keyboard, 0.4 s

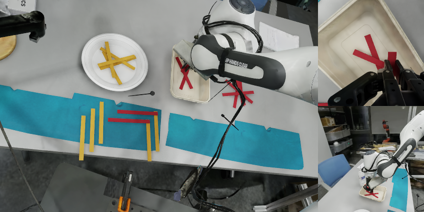R 363 789 507, 0 100 4, -77 -2 64, 11. Camera 865, 29 88 38, 95 -31 0

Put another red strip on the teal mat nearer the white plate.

> a37 r4 s17 q16 x11
